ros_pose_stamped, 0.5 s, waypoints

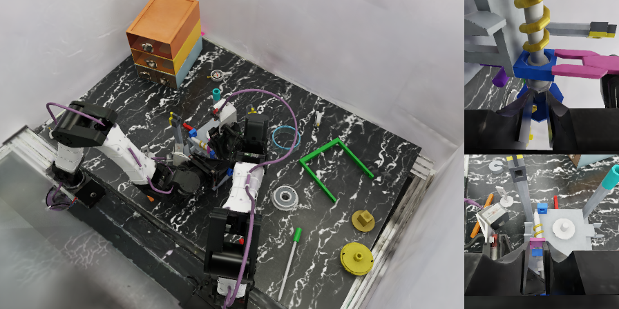R 295 -18 191, 12 92 -37, 99 -14 -2, 19. L 292 -68 113, 99 -2 -17, 17 -3 99, 17. Camera -167 -423 1105, 42 31 -85, 60 -80 1
right_pose: {position: {x: 0.2950, y: -0.0179, z: 0.1913}, orientation: {x: -0.628, y: -0.539, z: -0.418, w: 0.375}}
right_gripper: {position: 0.0191}
left_pose: {position: {x: 0.2923, y: -0.0683, z: 0.1130}, orientation: {x: 0.553, y: 0.529, z: 0.455, w: 0.456}}
left_gripper: {position: 0.0172}

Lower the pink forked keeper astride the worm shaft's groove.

right_pose: {position: {x: 0.3020, y: -0.0160, z: 0.1938}, orientation: {x: -0.626, y: -0.539, z: -0.428, w: 0.367}}
right_gripper: {position: 0.0000}
left_pose: {position: {x: 0.2922, y: -0.0683, z: 0.1131}, orientation: {x: 0.553, y: 0.529, z: 0.454, w: 0.456}}
left_gripper: {position: 0.0000}
